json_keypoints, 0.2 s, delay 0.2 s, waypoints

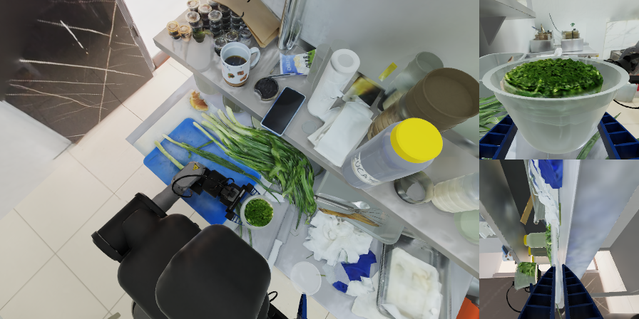R 124 -329 9, 87 50 -4, -3 -2 -100, 8. L 241 -9 115, 6 -100 -7, -100 -6 0, 90. Camera 139 -13 1014, 24 19 -95, 63 -78 0
{"right": {"points": [19.9, -389.4, 13.7, 124.2, -329.1, 23.5, 123.3, -329.8, -4.9]}, "left": {"points": [233.4, 110.3, 122.7, 186.2, -12.7, 114.5, 296.1, -5.6, 114.6]}}

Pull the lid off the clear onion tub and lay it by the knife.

{"right": {"points": [19.8, -389.2, 9.5, 124.9, -328.6, 44.8, 122.6, -330.2, -34.1]}, "left": {"points": [233.4, 110.3, 123.5, 206.6, -11.6, 115.1, 276.6, -6.8, 115.2]}}
